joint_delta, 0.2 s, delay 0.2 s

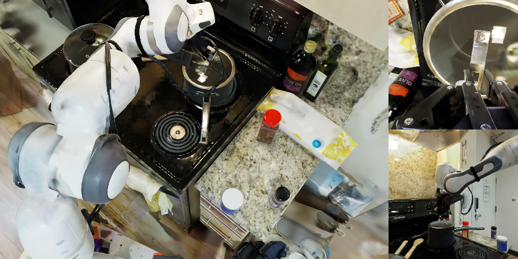R joints 14 18 -12 -94 -20 124 26, 710 -27 160, 24 -32 -92, 25 93 -27, 18. Camera 77 -267 1003, 40 19 -89, 40 -92 -1

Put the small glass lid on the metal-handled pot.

R500500500495500506500482
